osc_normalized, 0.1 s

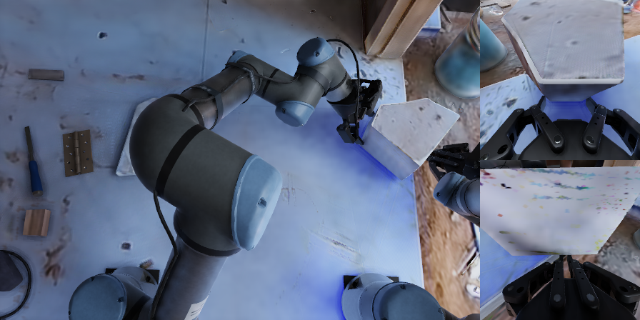R 390 -471 11, 52 59 -62, 75 -66 0, 12. L 449 -309 31, -30 -60 -74, -90 43 2, 86. Camera 74 16 973, 29 2 -96, 3 -100 -1

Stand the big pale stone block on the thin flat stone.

[0.001, -0.001, 0.009, 0.000, 0.000, 0.000, 0.72, 0.000, 0.000, 0.000, -0.015, 0.008, 0.002, -0.73]
